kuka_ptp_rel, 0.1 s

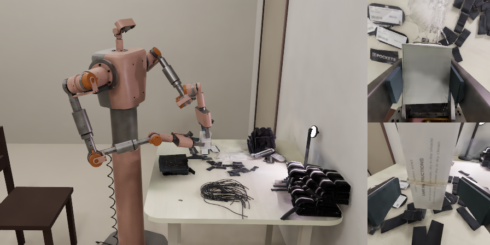R joints 106 -90 -131 -86 6 23 3, 448 71 128, 74 62 -26, 65 -76 2, 70. L joints -131 -100 152 -87 -23 116 -107, 478 97 170, 13 11 -99, 64 -77 0, 41. Camera 990 -1676 917, -32 88 -34, 94 34 0

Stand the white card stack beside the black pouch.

R: PTP_REL {A1 0.55, A2 -0.52, A3 -0.04, A4 1.03, A5 -0.02, A6 -0.27, A7 0.04}
L: GRIP(31.0)
